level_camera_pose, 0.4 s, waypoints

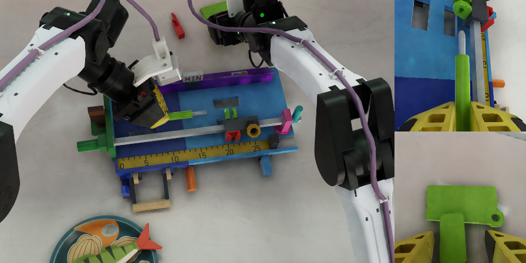R 94 839 627, -30 70 64, 91 1 42, 43. L -30 765 370, 69 69 -21, 14 -41 -90, 12. Camera 859, 4 91 41, 100 -4 0
R523710407470570564591501542043 L492691343569569479514459410012

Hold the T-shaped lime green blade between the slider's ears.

R522712406469572562590501544044 L492691343569569479514459410000
